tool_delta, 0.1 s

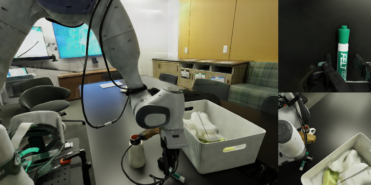R 100 483 443, -2 100 -1, 68 1 73, 45. Camera 508, -2 30 95, 100 6 0

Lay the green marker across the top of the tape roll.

R497502505499499499501
